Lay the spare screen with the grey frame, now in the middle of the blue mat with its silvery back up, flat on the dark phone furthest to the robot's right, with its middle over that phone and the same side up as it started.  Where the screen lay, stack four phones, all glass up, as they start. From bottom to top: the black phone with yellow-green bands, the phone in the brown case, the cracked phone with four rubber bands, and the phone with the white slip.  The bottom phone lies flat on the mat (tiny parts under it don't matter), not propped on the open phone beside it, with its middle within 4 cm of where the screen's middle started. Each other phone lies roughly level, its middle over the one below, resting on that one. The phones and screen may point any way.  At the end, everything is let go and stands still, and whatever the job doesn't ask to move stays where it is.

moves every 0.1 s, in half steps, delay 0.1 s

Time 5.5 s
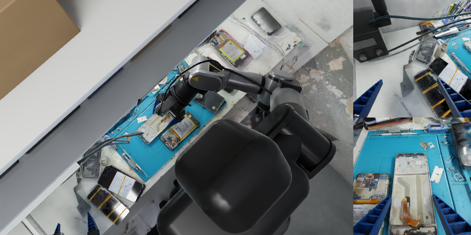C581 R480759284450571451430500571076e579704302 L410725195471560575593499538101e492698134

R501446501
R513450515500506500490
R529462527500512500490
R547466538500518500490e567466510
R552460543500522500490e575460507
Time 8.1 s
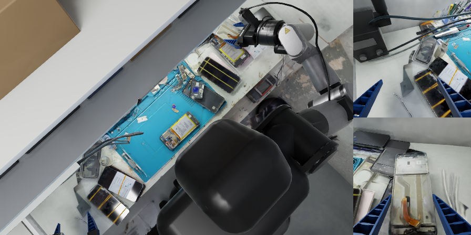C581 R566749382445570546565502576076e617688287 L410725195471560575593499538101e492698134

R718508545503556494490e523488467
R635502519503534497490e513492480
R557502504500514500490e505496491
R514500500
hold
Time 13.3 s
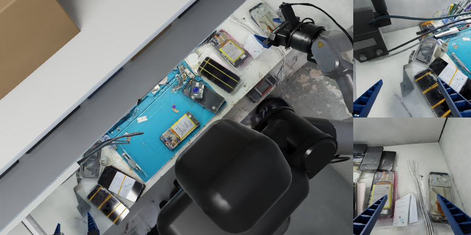C581 R580729371453568556576498565095e628678266 L410725195471560575593499538101e492698134

hold
R492522479500496497500e498510485
R465570432498486496500e489530457
R421616374497474494500e476552423
R377622336499468499500e463562402
R344588333504466507500e451560397
R347544360508470512500e449548411
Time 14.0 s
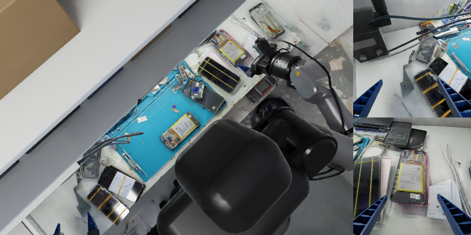C581 R559752341444569546559494580095e623686252 L410725195471560575593499538101e492698134

R391512412506482511500e463530443
R452500463503494506500e484512477
R490498493
hold
hold
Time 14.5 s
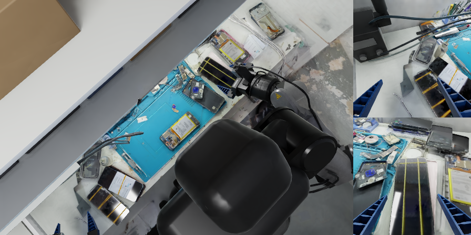C581 R545753330438565543553495584095e618692243 L410725195471560575593499538101e492698134

hold
R499504501
R499510501
R500514500
R500512500
R499510499
R497510500
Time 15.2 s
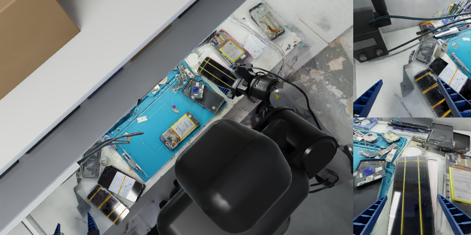C581 R545755330438565543553494585095e617692243 L410725195471560575593499538101e492698134

R497510500
R497508500
R500508500
R500510500
R500510500
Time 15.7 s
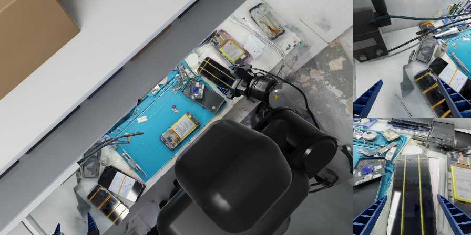C581 R545757330438565543553494585095e617693243 L410725195471560575593499538101e492698134

R497510500
R497508500
R499508499
R500510500
R500506500500500500473
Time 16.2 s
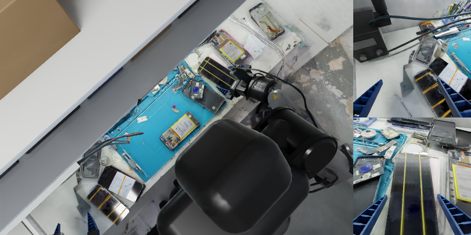C581 R545759331438565544553494584095e616693243 L410725195471560575593499538101e492698134

R500504497499500499473
R500504494497500500484
R500504494497500500487
R501504496499500499487
R501504496499500499487
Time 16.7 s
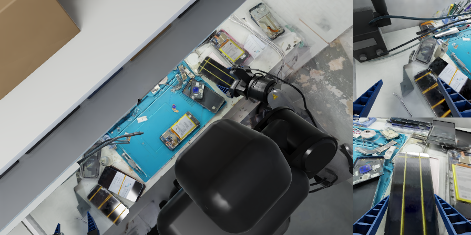C581 R545758331438565544553494584082e616694243 L410725195471560575593499538101e492698134

R501504496
R500504497
R500504497
R500504497
R500492497
R500480497
R501458501
R500440506
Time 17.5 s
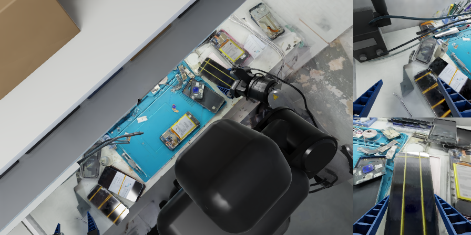C581 R545756330438566542554496584082e617693244 L410725195471560575593499538101e492698134

R473440505503490500490
R448448503503480500490
R431448507506474500490
R431450507503474500490
R455466507503484500490
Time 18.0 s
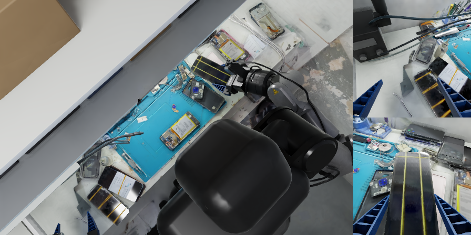C581 R534744329433567532540496592082e619692251 L410725195471560575593499538101e492698134

R481480509504494501490
R496492504
R496492504
R496494504
R497494503
R497494503
R499496501
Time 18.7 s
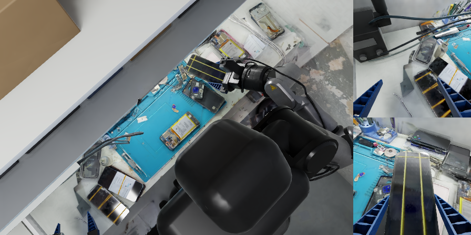C581 R532742330432567531538495593082e619693256 L410725195471560575593499538101e492698134

hold
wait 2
R490502496499498501490e496504504
R460508484496490504490e488516519
R421518467493476507490e477530542
R386522446490462510490e465538563
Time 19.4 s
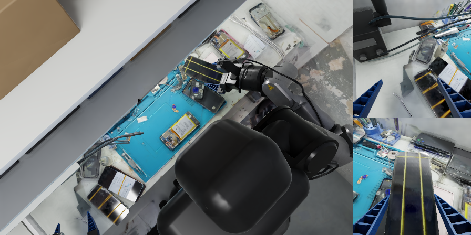C581 R525744327428565525530497595082e616696261 L410725195471560575593499538101e492698134

R366522427489452512490e452542581
R355520409492444512490e439542591
R359518399495438509490e428536600
R375516391497432503490e420526606
R397516393503432500490e416514605
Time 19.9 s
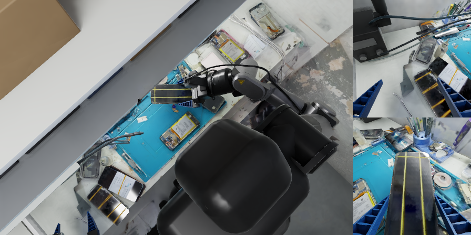C581 R492749304422560482481504598082e603704281 L410725195471560575593499538101e492698134

R423520404507436498490e417500598
R449524420508440494490e421490588
R471526443511448491490e426482576
R485522464514458491490e438480563
R494518478511470491490e455480545
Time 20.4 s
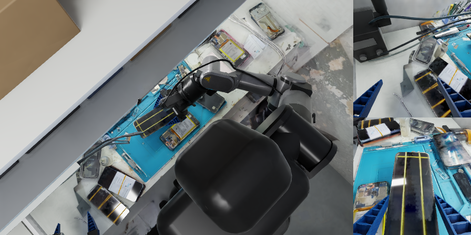C581 R480755285442566453437499578082e586703301 L410725195471560575593499538101e492698134

R497510489505482494490e471488528
R500506497503492497490e486494512
R503504500
hold
hold
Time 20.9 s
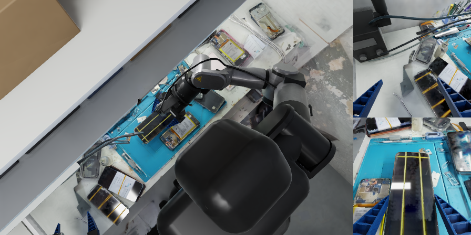C581 R480756284447569451431499573082e581701306 L410725195471560575593499538101e492698134

hold
R501506499
R500508500
R500508500
R499508499
R499508499
R499508499
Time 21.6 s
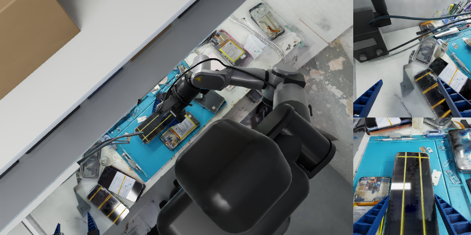C581 R480757284447569451431499572082e581701305 L410725195471560575593499538101e492698134

R499508499
R499510499
R500510500
R501510499
R500506497
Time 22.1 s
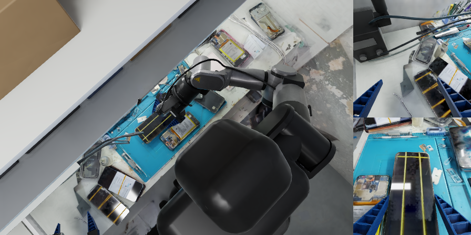C581 R480759284447569451431499572082e580702305 L410725195471560575593499538101e492698134

R500506497
R499508499
R499510499
R499510499
R501510499
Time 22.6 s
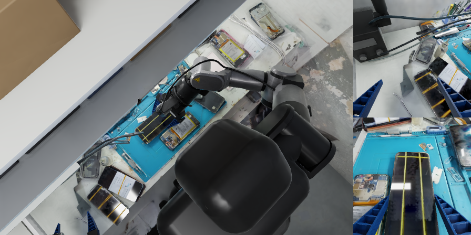C581 R479761284447569451431498572082e580702304 L410725195471560575593499538101e492698134

R503512497
R500500500
R500500500500500500490
hold
hold
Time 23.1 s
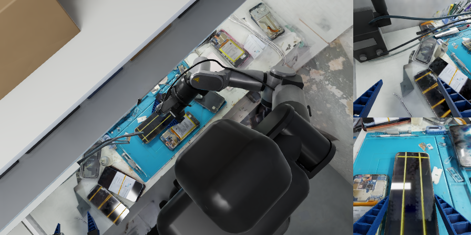C581 R479761284447569451431498572082e580702304 L410725195471560575593499538101e492698134

R500500500500500500514
R500500500500500500506
hold
R503502497
hold
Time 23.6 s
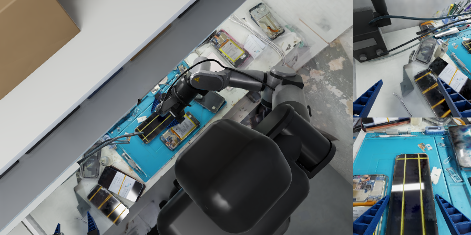C581 R479761285446569451431498573087e580702305 L410725195471560575593499538101e492698134

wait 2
R501490499
R501478499
R520460516
R541448533
R529466527
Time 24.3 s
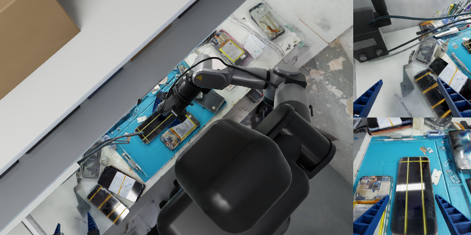C581 R483754287447569450431498572087e582700306 L410725195471560575593499538101e492698134

R509488511
hold
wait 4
R500498503e503502497
R503492511499504501500e508504491
R508486524496510504500e518508481
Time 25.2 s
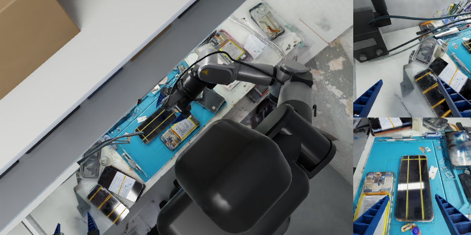C581 R485752289446568451432498573087e587699306 L410725195471560575593499538101e492698134

R518480536495514506500e527512474
R530478550494520503500e536514465
R543476559494522503500e540514458
R557478567496526504500e545512452
R572482573497528503500e549508447
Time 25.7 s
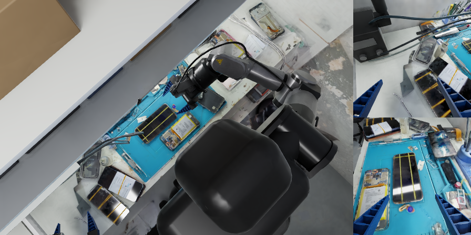C581 R493746302436564458445499583087e595701298 L410725195471560575593499538101e492698134

R586486572497528500500e548504446
R596488567499528499500e546502445
R600490560500526497500e545498446
R596492549501524496500e539494452
R586492539503520494500e533494459
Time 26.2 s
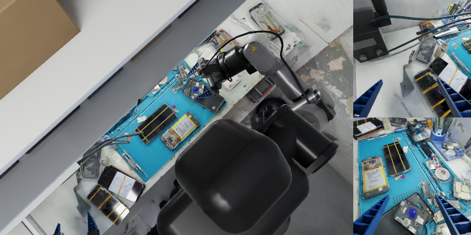C581 R516743318429565473465500594087e605701286 L410725195471560575593499538101e492698134

R569496526501516496500e524494468
R543498516500510497500e513496480
R517500505e505500491
hold
hold
